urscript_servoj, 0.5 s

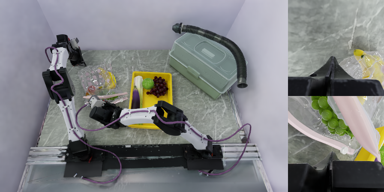R joints 76 133 98 -14 50 -5, 259 175 64, 85 22 -48, 51 -59 63, 0. L joints 13 136 123 -48 20 -4, 541 369 85, 51 -23 -83, 10 -94 33, 0. Camera -206 22 942, 51 -2 -86, -2 -100 1
servoj([1.3256, 2.3229, 1.7150, -0.2444, 0.8740, -0.0830]) # right
rq_move(255) # right
servoj([0.2315, 2.3705, 2.1401, -0.8449, 0.3486, -0.0631]) # left
rq_move(255) # left

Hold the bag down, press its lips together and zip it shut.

servoj([1.3206, 2.2235, 1.6684, -0.3552, 0.8792, 0.2171]) # right
servoj([0.2134, 2.0525, 1.8012, -0.7092, 0.3402, -0.1965]) # left
